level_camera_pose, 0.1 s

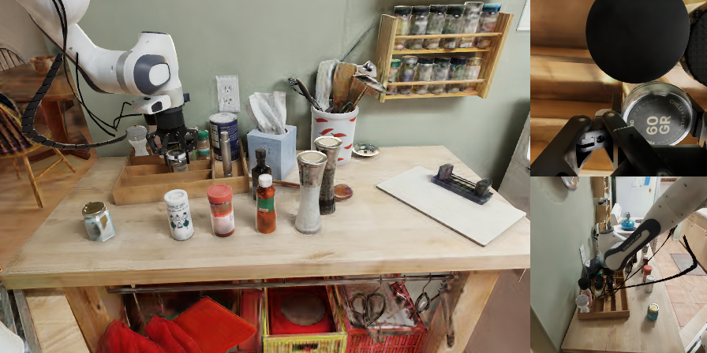R -265 442 842, 0 100 0, 98 0 20, 56. Camera 510, -1 51 86, 100 3 0
R434610460500600500598500520056

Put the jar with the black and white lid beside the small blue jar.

R434610460500600500598500520016
